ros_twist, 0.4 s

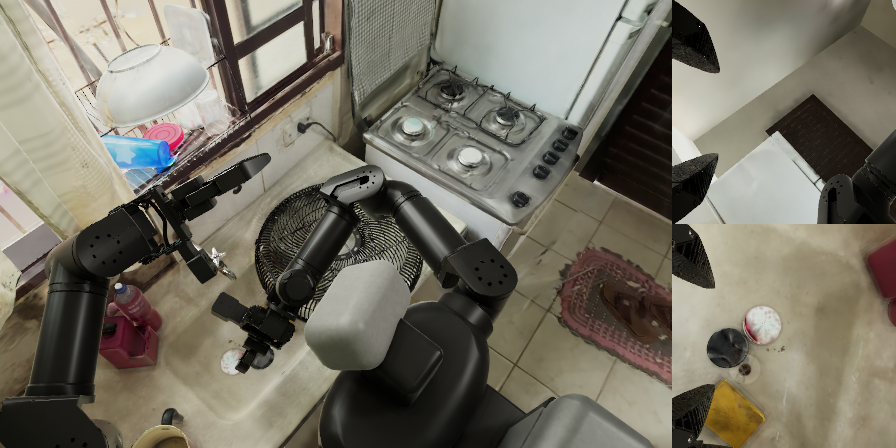R 383 51 155, 35 9 -93, 30 -95 2, 92. L 379 -102 727, -37 -90 24, 60 -42 -68, 80. Camera -43 214 1265, 38 -43 -82, -75 -66 0

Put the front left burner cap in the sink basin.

finished: true
